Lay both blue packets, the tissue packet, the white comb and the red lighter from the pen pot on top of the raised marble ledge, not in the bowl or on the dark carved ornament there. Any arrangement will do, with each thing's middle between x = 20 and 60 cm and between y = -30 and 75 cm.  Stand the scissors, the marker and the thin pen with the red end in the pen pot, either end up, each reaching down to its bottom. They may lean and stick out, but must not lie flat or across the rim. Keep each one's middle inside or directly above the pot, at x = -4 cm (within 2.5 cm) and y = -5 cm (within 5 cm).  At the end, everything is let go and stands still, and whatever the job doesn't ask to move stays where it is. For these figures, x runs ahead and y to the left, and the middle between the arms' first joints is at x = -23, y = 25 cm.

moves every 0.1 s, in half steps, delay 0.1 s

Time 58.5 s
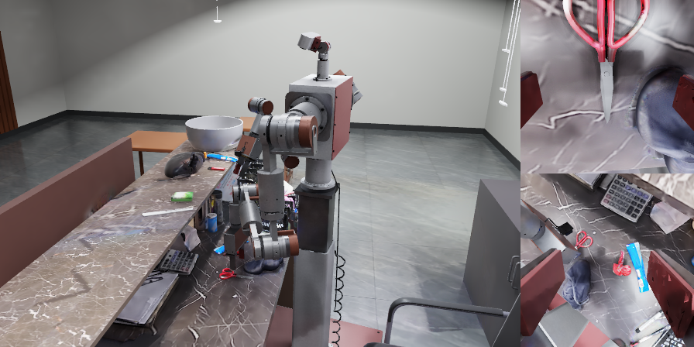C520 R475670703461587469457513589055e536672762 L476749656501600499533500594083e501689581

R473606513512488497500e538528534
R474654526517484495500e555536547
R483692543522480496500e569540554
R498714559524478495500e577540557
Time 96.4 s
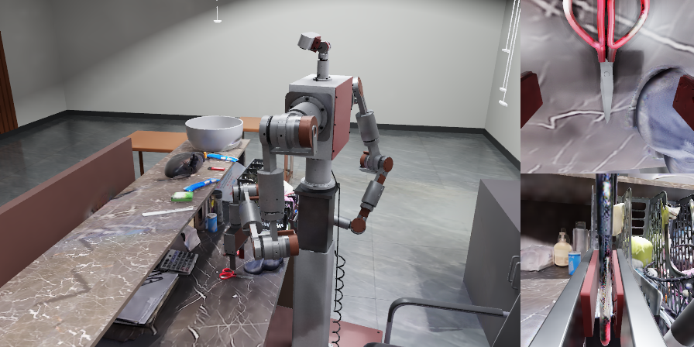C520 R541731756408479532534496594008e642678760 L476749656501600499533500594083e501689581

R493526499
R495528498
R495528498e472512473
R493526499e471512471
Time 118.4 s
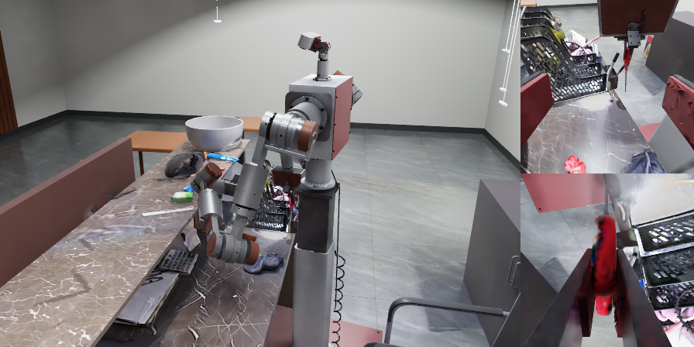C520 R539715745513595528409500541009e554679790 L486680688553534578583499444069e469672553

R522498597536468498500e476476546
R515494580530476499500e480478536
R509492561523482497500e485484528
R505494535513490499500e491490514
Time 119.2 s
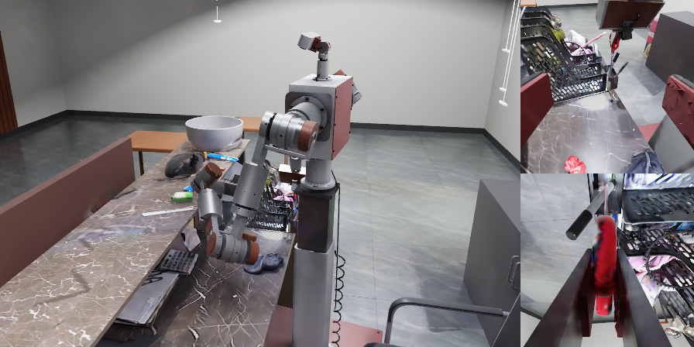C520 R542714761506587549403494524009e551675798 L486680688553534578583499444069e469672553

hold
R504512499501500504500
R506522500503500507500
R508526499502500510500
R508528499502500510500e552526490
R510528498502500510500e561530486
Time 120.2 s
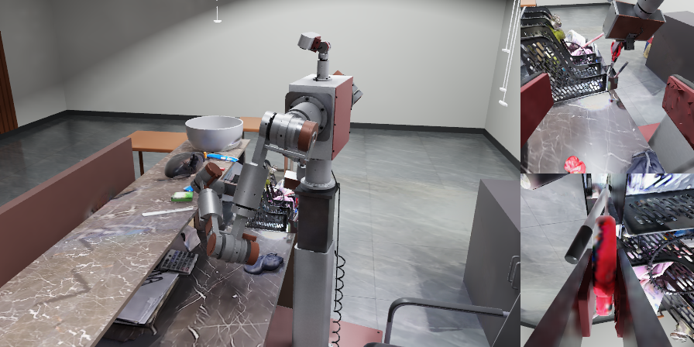C520 R544724760495585552404480522009e566682796 L486680688553534578583499444069e469672553

R506530500502502510500
R504528500502502510500
R502528499501500508500
R504528499503500507500e559514487
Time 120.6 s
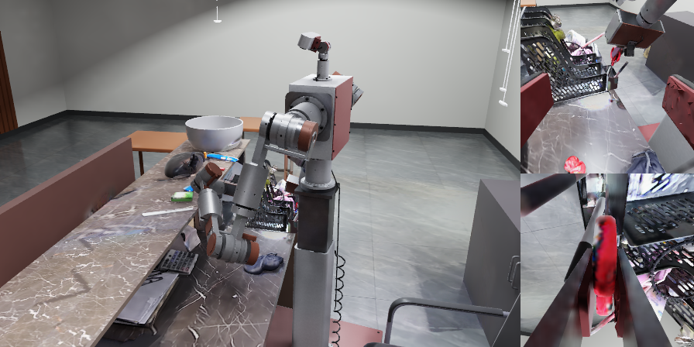C520 R544729760490584553406474523009e575685795 L486680688553534578583499444069e469672553

R504524500503500507500e557512486
R504524500
R500524500
R498514501501500502535e527504491
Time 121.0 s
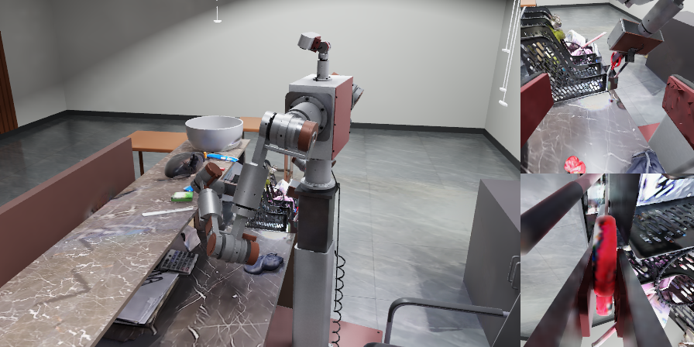C520 R545734760487583554407471522009e583686793 L486680688553534578583499444069e469672553

R500504500501500502535e524504490
R502500499500502500519
hold
hold
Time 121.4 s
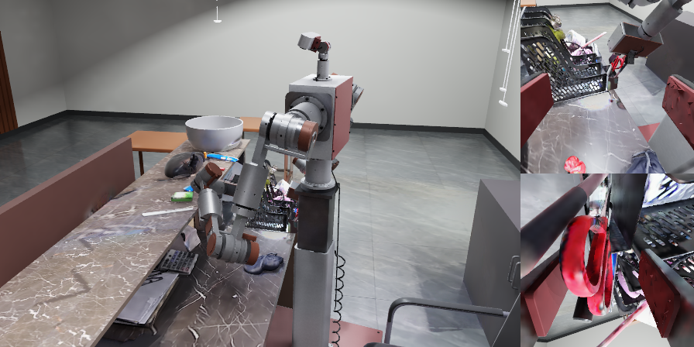C520 R545735760487583554407470522044e585687791 L486680688553534578583499444069e469672553

hold
R503474481
R509448464
R508436456e498514441
R508436456e501514433
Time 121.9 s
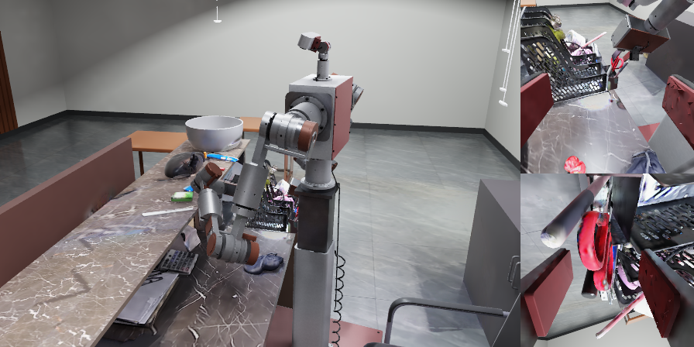C520 R546726755487582555407470522044e584688786 L486680688553534578583499444069e469672553

R509464473
R501490491
hold
hold
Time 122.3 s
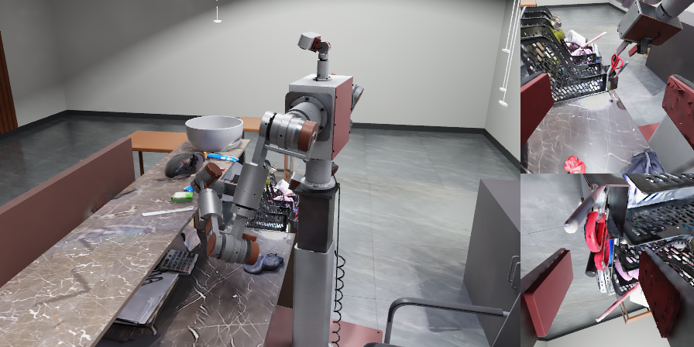C520 R547721751486583554407470522044e583689780 L486680688553534578583499444069e469672553

hold
hold
hold
hold
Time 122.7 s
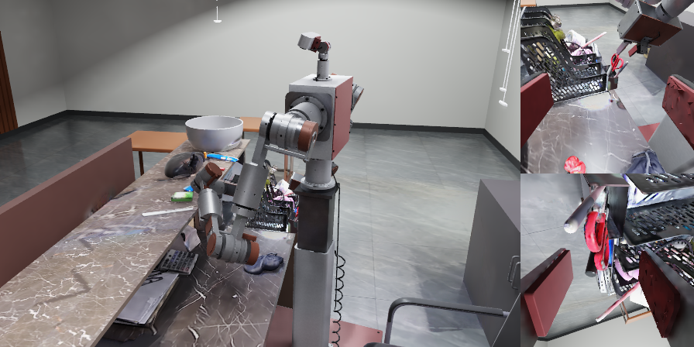C520 R547721751486583554407470522044e583689780 L486680688553534578583499444069e469672553

hold
hold
hold
hold
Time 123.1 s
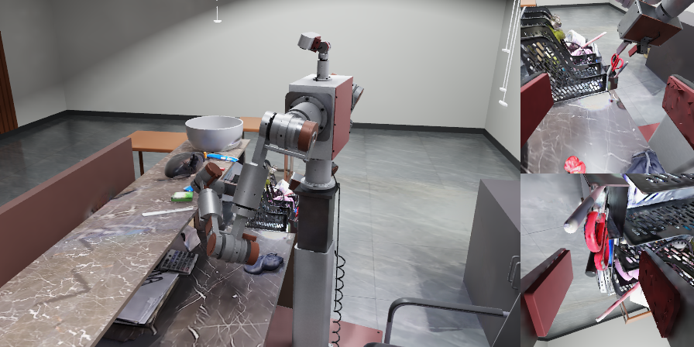C520 R547721751486583554407470522044e583689780 L486680688553534578583499444069e469672553

hold
hold
hold
hold
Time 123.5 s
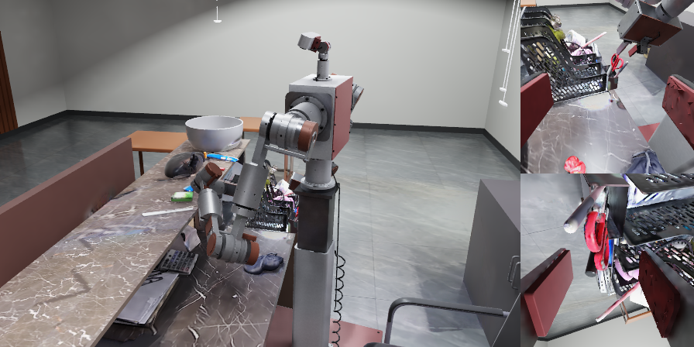C520 R547721751486583554407470522044e583689780 L486680688553534578583499444069e469672553

done
